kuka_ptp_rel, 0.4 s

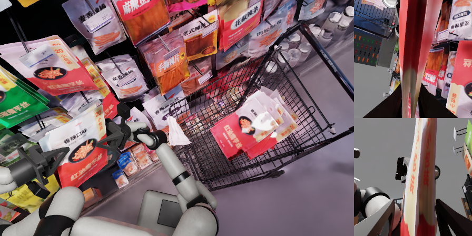R joints -4 4 -45 -100 58 22 -90, 263 164 1224, -50 35 79, 46 88 -9, 48. L joints 37 58 118 -139 35 -84 -73, 208 201 1304, 73 -45 -52, 39 89 -22, 16. Camera 116 -202 1954, 32 17 -93, 19 -98 -11

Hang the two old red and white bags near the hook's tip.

R: PTP_REL {A1 -0.03, A2 0.20, A3 -0.06, A4 0.08, A5 0.12, A6 -0.07, A7 0.02}
R: GRIP(23.6)
L: PTP_REL {A1 -0.12, A2 -0.23, A3 -0.12, A4 0.16, A5 0.24, A6 -0.07, A7 0.20}
L: GRIP(10.3)
